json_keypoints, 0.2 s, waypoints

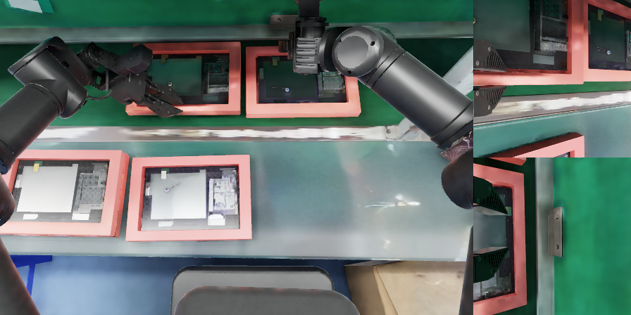R 670 -113 133, 58 0 -82, 0 -100 0, 45. L 544 202 57, 1 -57 -82, -100 -1 -1, 19. Camera 149 1 852, 30 5 -95, 2 -100 -4
{"right": {"points": [600.3, -113.4, 231.2, 669.6, -80.8, 133.2, 669.7, -145.7, 133.2]}, "left": {"points": [543.2, 271.1, 154.7, 524.6, 202.1, 56.4, 563.6, 202.3, 56.6]}}

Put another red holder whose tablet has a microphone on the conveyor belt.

{"right": {"points": [600.2, -113.7, 231.0, 669.4, -81.1, 133.1, 669.6, -145.8, 133.1]}, "left": {"points": [544.9, 275.1, 132.8, 532.1, 206.2, 34.5, 558.3, 206.4, 34.5]}}
